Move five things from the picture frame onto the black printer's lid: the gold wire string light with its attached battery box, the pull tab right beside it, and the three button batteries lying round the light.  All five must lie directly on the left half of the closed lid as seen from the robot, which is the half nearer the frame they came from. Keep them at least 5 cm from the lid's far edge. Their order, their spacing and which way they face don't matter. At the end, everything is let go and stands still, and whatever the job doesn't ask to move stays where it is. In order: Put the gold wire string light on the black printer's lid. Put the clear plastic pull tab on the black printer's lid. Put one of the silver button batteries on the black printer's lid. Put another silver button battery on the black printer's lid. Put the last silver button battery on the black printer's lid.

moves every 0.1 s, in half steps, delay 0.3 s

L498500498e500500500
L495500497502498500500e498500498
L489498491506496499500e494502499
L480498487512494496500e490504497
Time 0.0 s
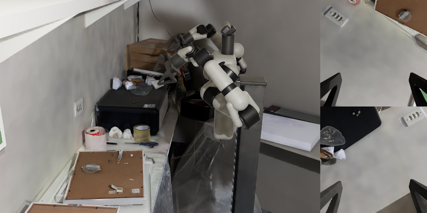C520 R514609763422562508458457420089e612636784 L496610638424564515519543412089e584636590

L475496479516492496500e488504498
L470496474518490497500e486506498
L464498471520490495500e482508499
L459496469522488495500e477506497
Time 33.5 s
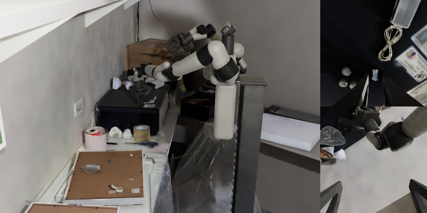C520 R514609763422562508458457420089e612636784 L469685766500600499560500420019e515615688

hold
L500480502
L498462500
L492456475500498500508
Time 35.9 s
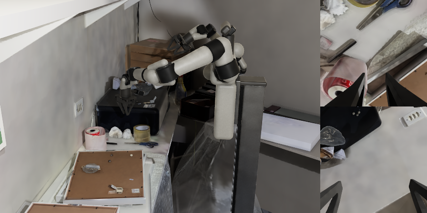C520 R514609763422562508458457420089e612636784 L455679707498600500569502427027e509603636

L485518423500494498500
L485518425
L483518424500494498500
L483520422500492498500
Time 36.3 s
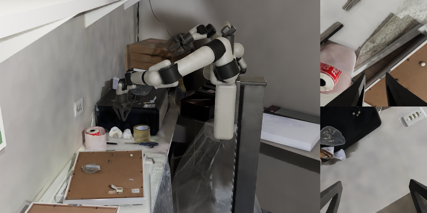C520 R514609763422562508458457420089e612636784 L452682692498600500571501429027e511602628

L481518422500494500500
L481518422500494500500
L481520422500494500500
L481522422500494500500
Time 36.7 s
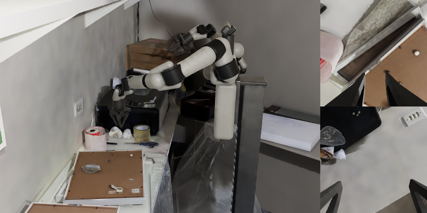C520 R514609763422562508458457420089e612636784 L449685679499600500572501431027e514602622

L481526422500494500500
L481528424498494500500
L483530424498494500500
L484534428500494500500
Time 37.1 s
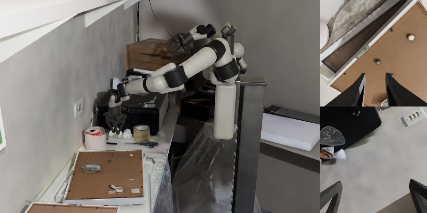C520 R514609763422562508458457420089e612636784 L446688665499600501574501433027e516603617

L484536430500494500500
L493528452
L496530468
L492532475500498500500
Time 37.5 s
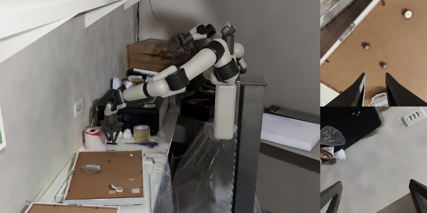C520 R514609763422562508458457420089e612636784 L443694651499600501576501436027e517605615

L494534471
L499530480
L499524492
L498522498
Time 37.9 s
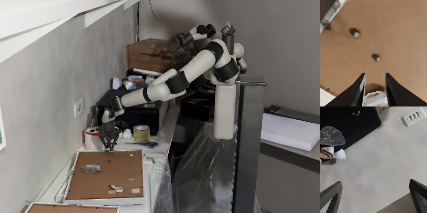C520 R514609763422562508458457420089e612636784 L441699644499600500578501437027e517608614

L500522500
L500522498
L500520498
L498518498
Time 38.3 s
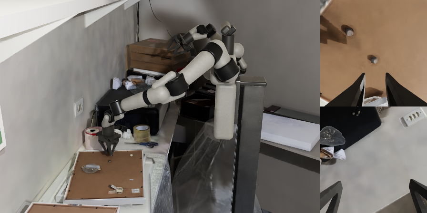C520 R514609763422562508458457420089e612636784 L441703642499600500578501437027e517610615

L500516500
L500512498
L500506498
L500504498
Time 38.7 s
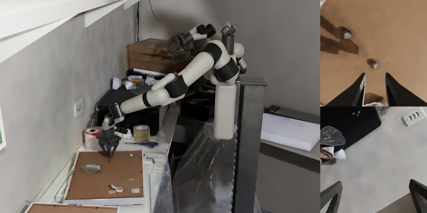C520 R514609763422562508458457420089e612636784 L441706642499600500578501437027e516612616

L499502496
L499502496
L500504498
hold
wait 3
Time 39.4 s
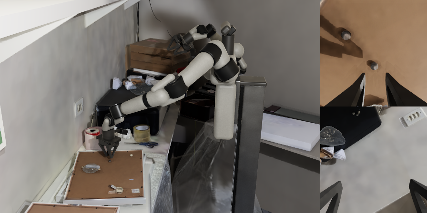C520 R514609763422562508458457420089e612636784 L441707642499600500578501437027e516613616

hold
L499512504
L499526506
L503530508
L505524505
L502514502
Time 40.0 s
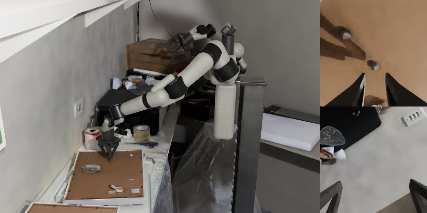C520 R514609763422562508458457420089e612636784 L441708642499600500578501438027e516614617

L498510500
L500506500500498500474
L500502502500498500474
L500502502500500500486
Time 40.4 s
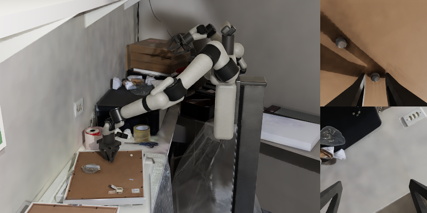C520 R514609763422562508458457420089e612636784 L441713643499600500578501437027e515616618

L502502502500500500491
L502500502500500500491
L502502502500500500491
L500486502
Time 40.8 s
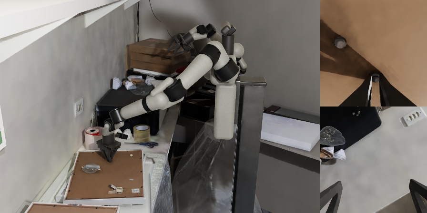C520 R514609763422562508458457420089e612636784 L441713643499600500578501438010e515617618

L500472502
L502432502
L497396494
L493376491
L494376489
L503428490
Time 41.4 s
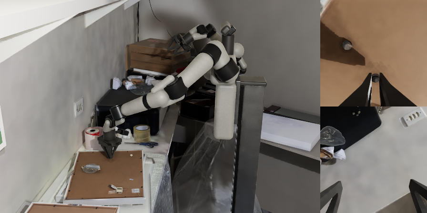C520 R514609763422562508458457420089e612636784 L442706645500600501577501436010e516613616

L503474490
L507504493
L510506497
L510506497
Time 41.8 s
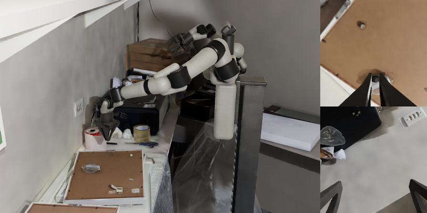C520 R514609763422562508458457420089e612636784 L440686644497600501577503436010e519602612

L508504497
L506502499
hold
hold
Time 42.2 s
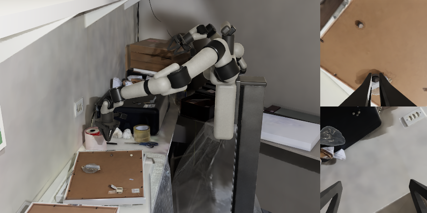C520 R514609763422562508458457420089e612636784 L440687644498600500578502437010e519602612

hold
hold
hold
hold
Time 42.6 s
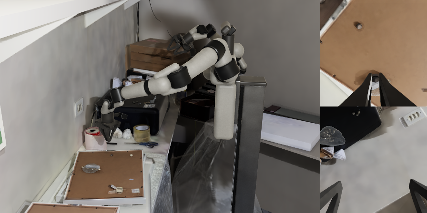C520 R514609763422562508458457420089e612636784 L441687644498600500578501437010e519602612

L499500508e497502505
L494504531e490506514
L491508568500504500491e478512531
L489510611500510498491e467518551
L491510641500512498491e461522568
L493506663500512500491e459522581
L504500683500512502491e461520594
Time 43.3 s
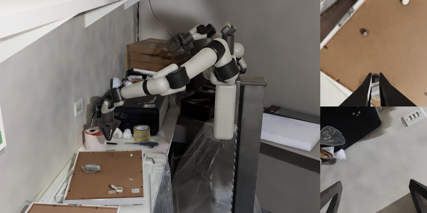C520 R514609763422562508458457420089e612636784 L441689651500600500578500437010e517603616

L518492699500514500491e464516606
L531484710500516500491e472514615
L544476712500516502491e480508620
L560470710501516504491e491504620
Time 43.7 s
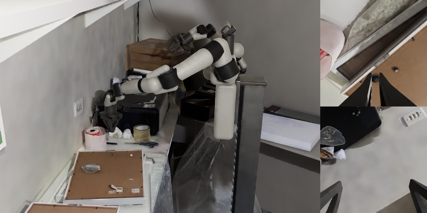C520 R514609763422562508458457420089e612636784 L441691682501600500573499432010e510608631

L570464696501516504491e500498617
L578460681503514504491e508494612
L579460661501512504491e514492601
L578460637500510502491e518492588
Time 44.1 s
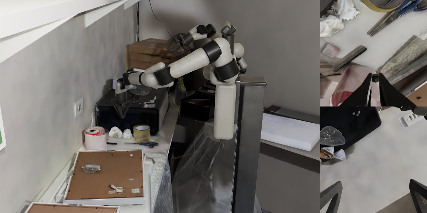C520 R514609763422562508458457420089e612636784 L450688717501600499568499426010e506610651

L568464610500508502491e520490572
L551472578503506504491e517490552
L526482543e510492529
L506492515e504498512
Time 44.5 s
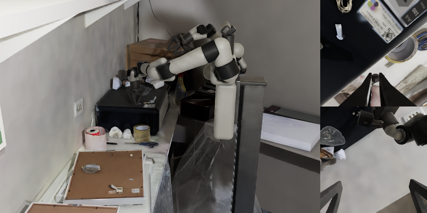C520 R514609763422562508458457420089e612636784 L468680752501600500561500421010e509609672

L499496506
L496498503
L496498503
L496498501
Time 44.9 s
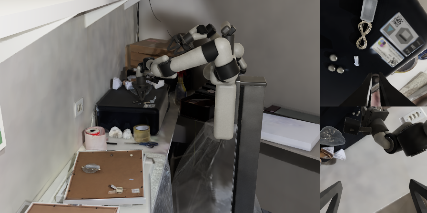C520 R514609763422562508458457420089e612636784 L473677760500600501559501420010e511608677

L494498501
L496498501
hold
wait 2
L498520500
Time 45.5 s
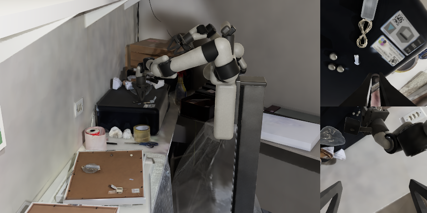C520 R514609763422562508458457420089e612636784 L473677759499600500560501420010e511608677

L500540500
L502542502
L505534503
L503518506
L505514505
L503508504500504500514e503494508
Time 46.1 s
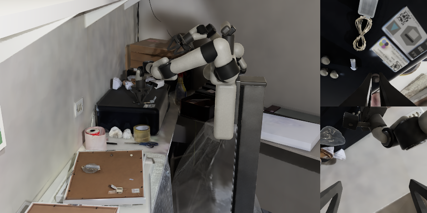C520 R514609763422562508458457420089e612636784 L472683759499600500561500421010e511610678

L503506504500504500513e503492508
L503500504502502500511
L503500504
hold
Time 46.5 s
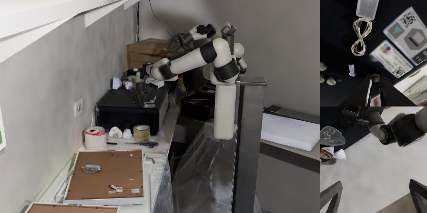C520 R514609763422562508458457420089e612636784 L472685759499600499560500420015e512611679

L503500504
L503500504
L503480504
L502462502
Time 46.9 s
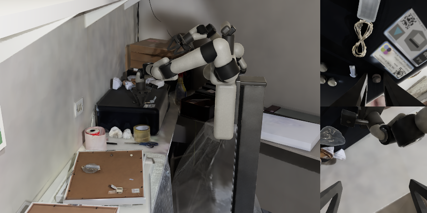C520 R514609763422562508458457420089e612636784 L472685759499600500560501420021e512610680

L493454477500498500507
L483458450498494498507
L470474428498490498500
L467484422498490500500
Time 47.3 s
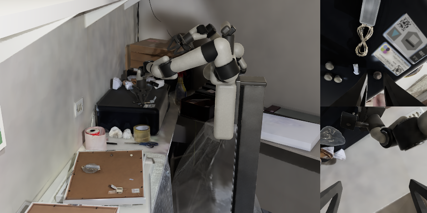C520 R514609763422562508458457420089e612636784 L474681760498600501558502419022e511608678

L473492423498492500500e490474441
L473496425498492500500e494474444
L471500425498492502500
L472502427500492500500
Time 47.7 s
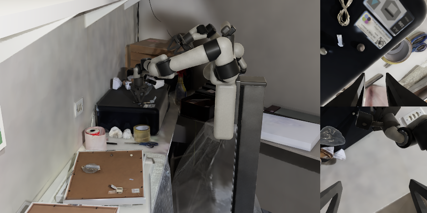C520 R514609763422562508458457420089e612636784 L470676748499600501561501421027e508605667

L476508427500494500500
L476510427500494500500
L478512426
L476512429500494500500
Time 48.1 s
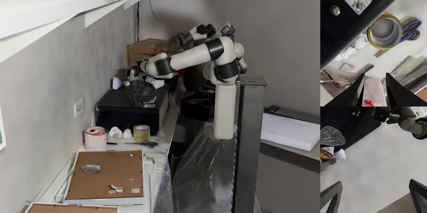C520 R514609763422562508458457420089e612636784 L465676735499600500564501424027e507601657

L476512429500494500500
L478512430500494500500
L480514430500494500500
L482518428
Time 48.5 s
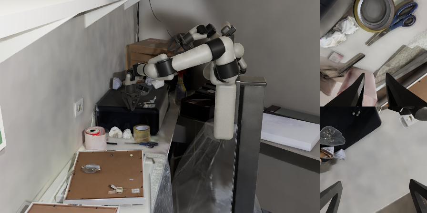C520 R514609763422562508458457420089e612636784 L460678721499600500567501426027e508600647

L482518428500494498500
L480518428500494498500
L482520430500494498500
L482522428500494500500
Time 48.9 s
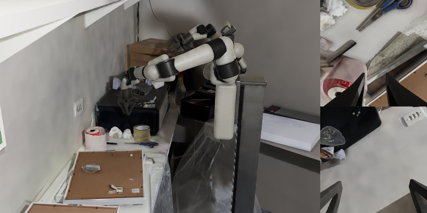C520 R514609763422562508458457420089e612636784 L456680708498600500569501428027e509599639

L480522428500494500500
L480524426500494498500
L480524426500492498500
L477524424500492500500
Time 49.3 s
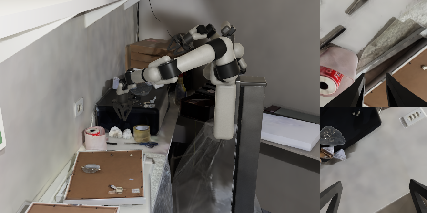C520 R514609763422562508458457420089e612636784 L452682695498600500571502430027e511599632

L476524427500494500500
L476526429500494500500
L476528431500492502500
L478530432500492502500
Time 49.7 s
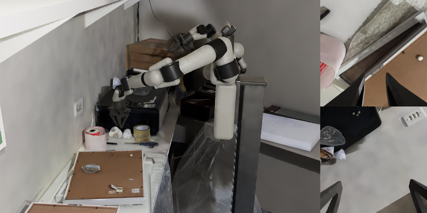C520 R514609763422562508458457420089e612636784 L449687682500600500573501432027e513600626

L479536434498494500500
L479538436498494500500
L488528461
L494530473
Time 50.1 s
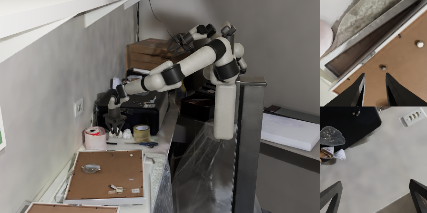C520 R514609763422562508458457420089e612636784 L445692669499600500576501435027e514602623

L491530477502498500500
L492534473
L497530480500496500500
L497524494
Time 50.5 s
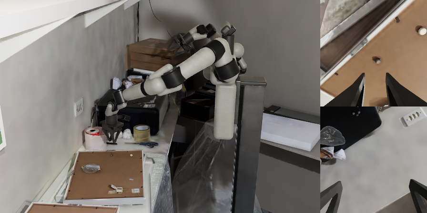C520 R514609763422562508458457420089e612636784 L442697661499600500577501436027e514605622

L496520501
L496520501
L498520498
L498520498
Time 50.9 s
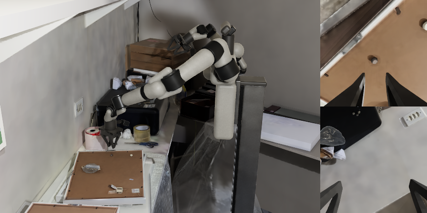C520 R514609763422562508458457420089e612636784 L442702658499600500578501437027e514608622

L500518500
L500516502
L498510500
L498506498
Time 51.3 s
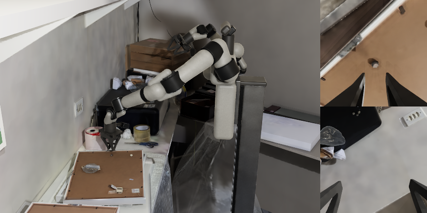C520 R514609763422562508458457420089e612636784 L442706658499600500578501438027e513610623

L498502498
hold
hold
hold
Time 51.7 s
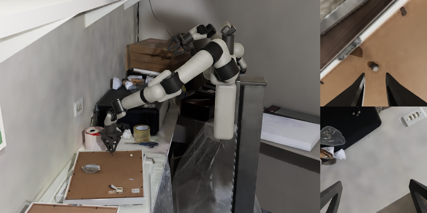C520 R514609763422562508458457420089e612636784 L442707658499600500578501438027e513611624

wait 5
L500514500
L500526500
L504530501
L505526503
L501514504
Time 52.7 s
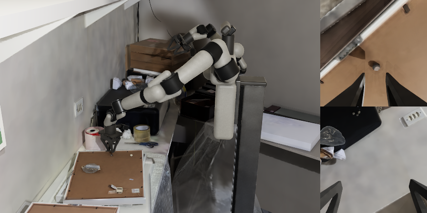C520 R514609763422562508458457420089e612636784 L441708658498600500579501438027e513612624

L500510502
L500504502500500500473
L500502502500500498473
L500502502500500498485
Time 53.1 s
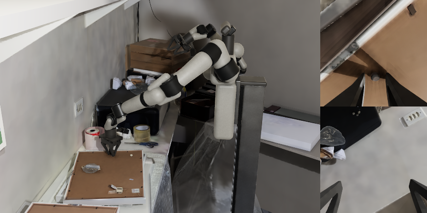C520 R514609763422562508458457420089e612636784 L441713658499600500579501438027e512615626

L502502502500502500491
L504502499500502500491
L504502499500500498491
L503486504
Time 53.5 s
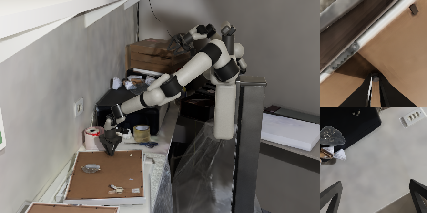C520 R514609763422562508458457420089e612636784 L441713658499600500579501438010e512615626

L504472501
L502430500
L497396492
L488374490
L488374488
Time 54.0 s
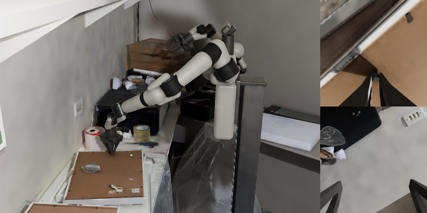C520 R514609763422562508458457420089e612636784 L442710660500600501578501437010e513613625

L496426488
L499474490
L505502491
L507504495
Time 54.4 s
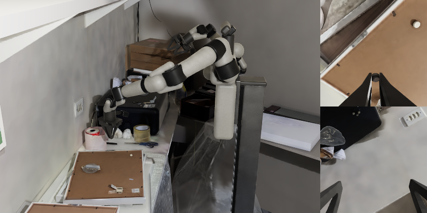C520 R514609763422562508458457420089e612636784 L441689660499600501578502437010e515602620

L505502495
L503502495
L501500496
hold
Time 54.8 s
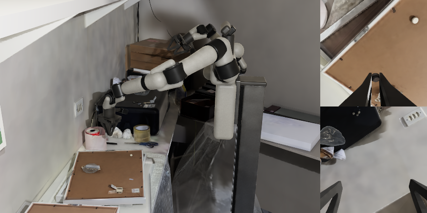C520 R514609763422562508458457420089e612636784 L441687659498600501578502437010e515600620

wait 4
L499502508500502500491e499502504
L497504533498504500491e490508518
L492508570496508501491e479516537
L490510615496514503491e468526561
L493508650498516502491e465532580
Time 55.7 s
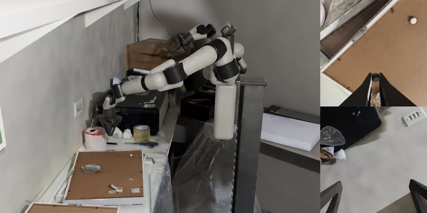C520 R514609763422562508458457420089e612636784 L441687659499600500578501438010e515600621

L500502676498516502491e465532596
L513498694500518500491e471532609
L529492708502518500491e478532618
L544482712502516502491e489526623
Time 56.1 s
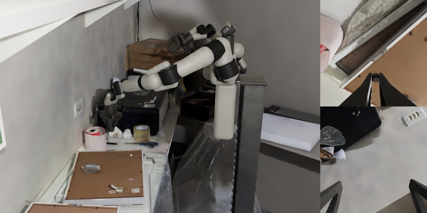C520 R514609763422562508458457420089e612636784 L440689680498600496574499432010e510604632

L560474710504516501491e499520623
L571466700506514499491e508514618
L576460679506512499491e515508609
L576460655506510497491e522504596
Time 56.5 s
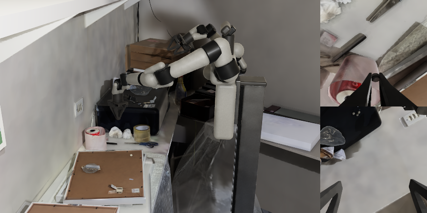C520 R514609763422562508458457420089e612636784 L446687718498600496566498425010e506610654

L570462625506508497491e521500578
L553470591504504497491e518498558
L532480554e513498535
L511494521e506500513
